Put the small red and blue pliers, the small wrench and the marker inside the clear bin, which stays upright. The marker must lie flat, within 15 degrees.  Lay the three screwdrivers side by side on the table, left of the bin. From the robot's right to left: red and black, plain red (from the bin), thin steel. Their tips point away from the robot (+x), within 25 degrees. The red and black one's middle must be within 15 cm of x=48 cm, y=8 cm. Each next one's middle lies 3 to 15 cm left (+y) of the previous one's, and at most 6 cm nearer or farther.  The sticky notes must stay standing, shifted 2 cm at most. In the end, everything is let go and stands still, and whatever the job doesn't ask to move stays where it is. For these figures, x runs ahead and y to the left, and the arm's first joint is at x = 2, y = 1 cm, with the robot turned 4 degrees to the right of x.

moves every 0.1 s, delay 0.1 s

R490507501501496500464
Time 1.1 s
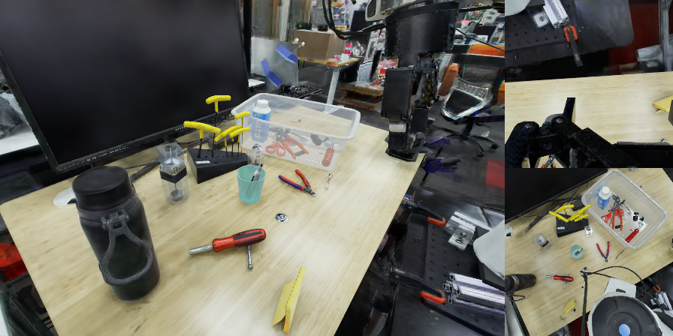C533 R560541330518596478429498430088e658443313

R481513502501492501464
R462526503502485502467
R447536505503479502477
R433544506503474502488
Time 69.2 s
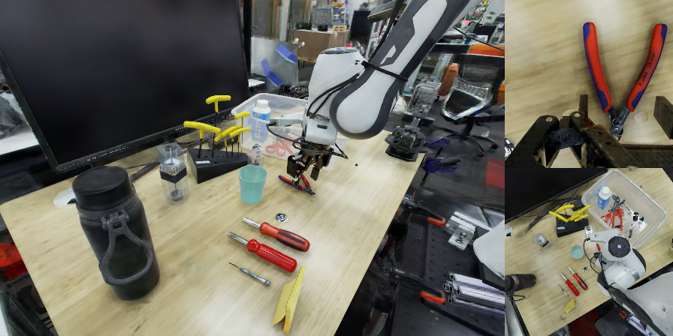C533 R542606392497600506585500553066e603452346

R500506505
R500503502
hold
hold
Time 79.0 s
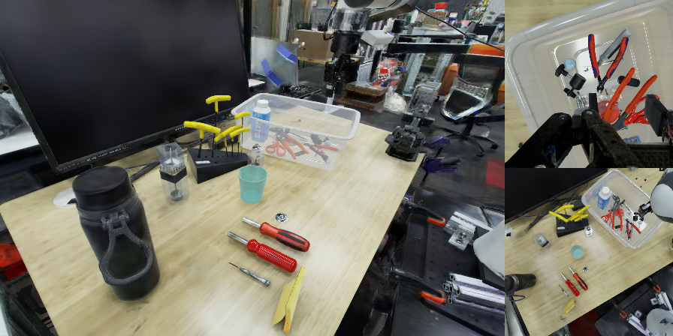C533 R568556443500600499432499427050e625444349

R502498498
R501499498
hold
hold
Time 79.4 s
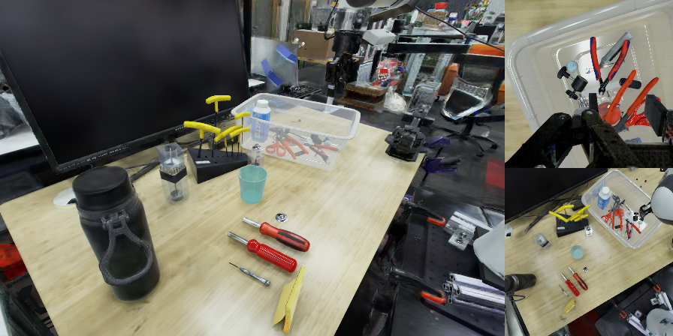C533 R568555442500600500431500428050e626444348

hold
hold
R500500501500500500538
R500500501500500500538
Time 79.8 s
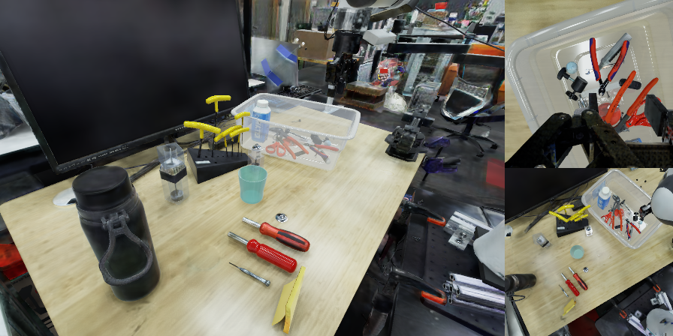C533 R568556442500600499431500428058e626444348

R500500501500499500535
R499500501500499500525
R499500501500499500516
R499500501500499500507
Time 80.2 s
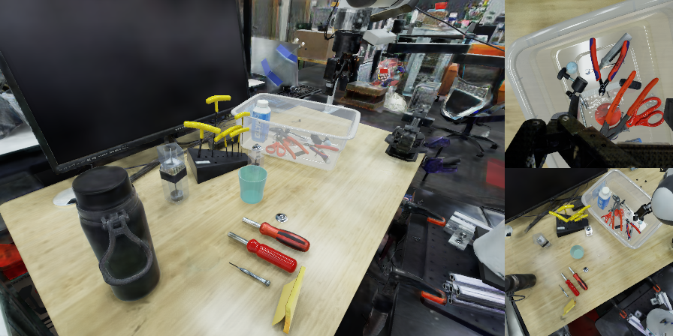C533 R568556442501600499431500428088e626444348

hold
hold
hold
hold
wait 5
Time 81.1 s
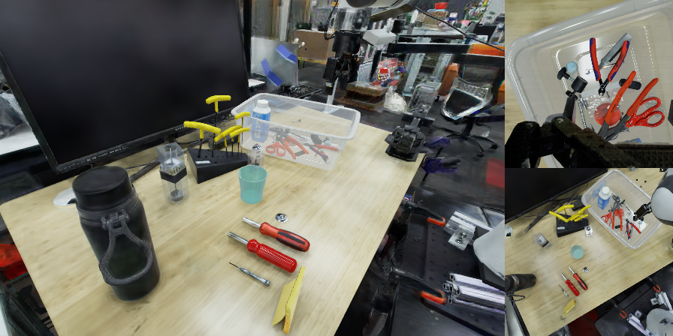C533 R568556442501600499431500427088e626444348

hold
hold
hold
hold
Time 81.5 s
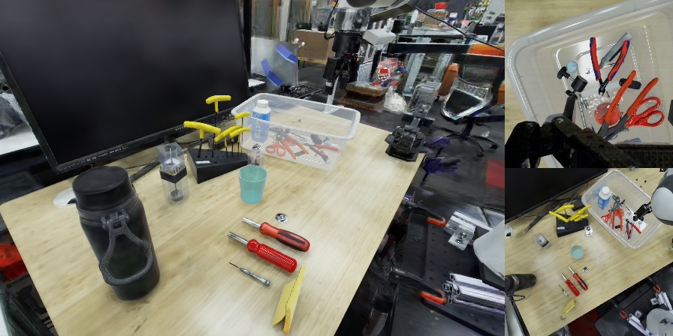C533 R568555442500600500431500427088e626444348

hold
hold
hold
hold
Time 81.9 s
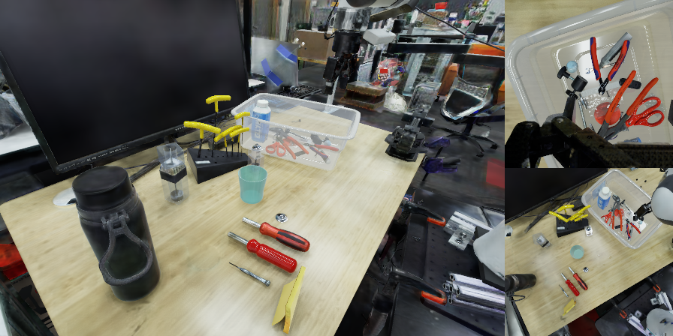C533 R568555442500600500431500427088e626444348

hold
hold
hold
hold
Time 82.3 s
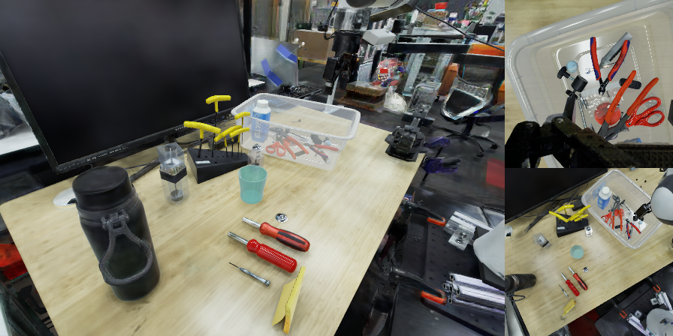C533 R568556442501600500431500427088e626444348

done
